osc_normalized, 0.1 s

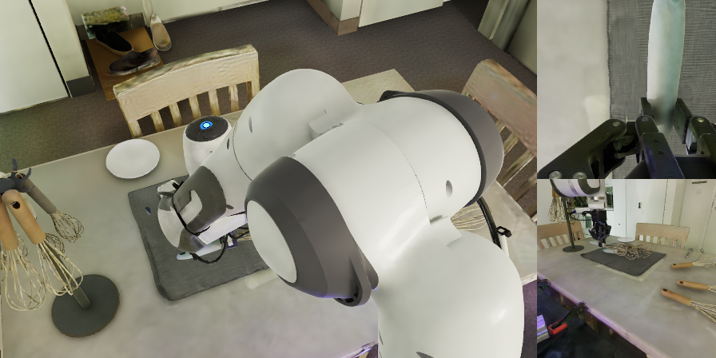R 507 90 93, 1 -1 -100, 100 -3 1, 24. Camera -28 204 958, 59 -24 -77, -37 -93 0

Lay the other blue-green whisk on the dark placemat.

[0.001, -0.003, -0.057, -0.012, 0.006, 0.003, 1.00]
